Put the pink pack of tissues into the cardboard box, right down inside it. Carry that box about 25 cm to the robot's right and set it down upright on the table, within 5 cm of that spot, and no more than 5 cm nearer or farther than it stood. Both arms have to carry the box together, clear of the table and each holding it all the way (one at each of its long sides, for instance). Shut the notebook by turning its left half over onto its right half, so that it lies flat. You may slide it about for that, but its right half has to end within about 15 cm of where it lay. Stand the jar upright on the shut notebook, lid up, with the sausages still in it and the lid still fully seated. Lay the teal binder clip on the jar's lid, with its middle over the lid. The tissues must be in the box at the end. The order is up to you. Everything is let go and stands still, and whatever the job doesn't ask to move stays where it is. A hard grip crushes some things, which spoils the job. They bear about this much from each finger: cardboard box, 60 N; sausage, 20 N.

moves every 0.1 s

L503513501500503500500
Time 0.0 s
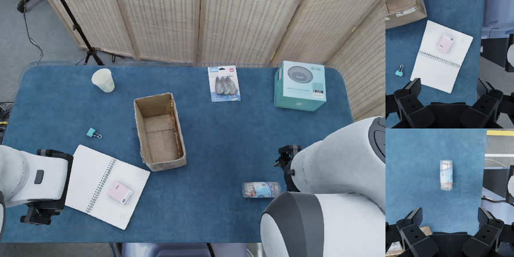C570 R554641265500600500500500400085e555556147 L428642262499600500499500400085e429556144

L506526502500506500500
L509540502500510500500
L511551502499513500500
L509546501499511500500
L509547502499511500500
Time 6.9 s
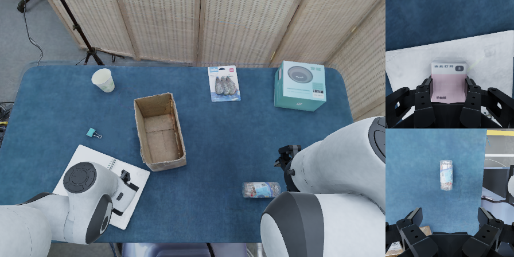C570 R554641265500600500500500400085e555556147 L441714267500600500450500413044e434554213

L500500500500500500460
L500500500500500500460
L500500500500500500460
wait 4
L501485501500496500490
L503471503500491500490
L506452507500486500490
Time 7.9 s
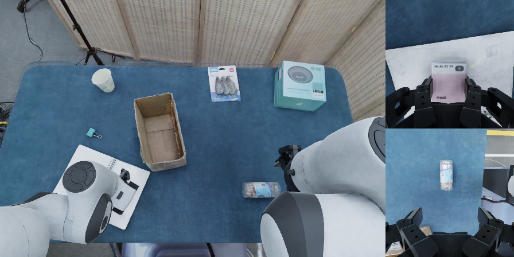C570 R554641265500600500500500400085e555556147 L442712268500600500453500411043e433554210

L508436510500482500490
L512423513500480500490
L516416514500478500490
L519416515500478501490
L521419516500477501490
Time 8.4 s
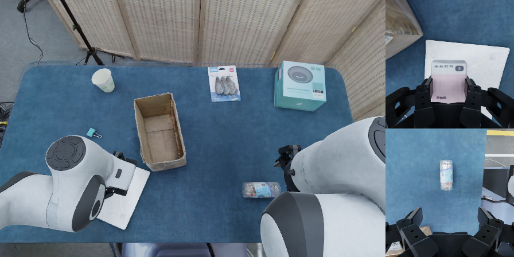C570 R554641265500600500500500400085e555556147 L446687276501600501477501403043e431548190

L525431521499477501490
L527442526498476501490
L529461530498478501490
L530475533497479501490
L529487532497482500490
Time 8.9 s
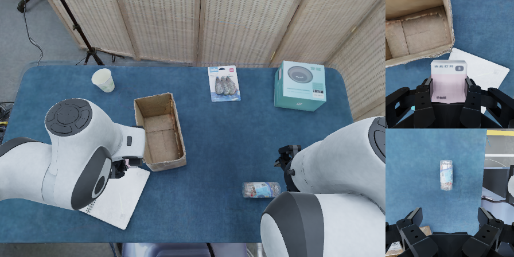C570 R554641265500600500500500400085e555556147 L455669288501600504502504400043e431548186

L529496534496483500490
L530500536496483500490
L531501538496483501490
L525500529496487501490
L524499529496488501490
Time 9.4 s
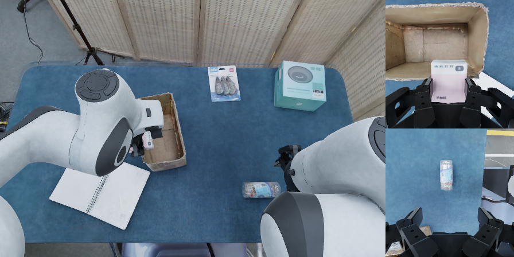C570 R554641265500600500500500400085e555556147 L465669301502600503520502402043e435550199

L522498528497488502490
L522497527497488502490
L520496524497490503490
L516496520497491503490
L513496517498493503490
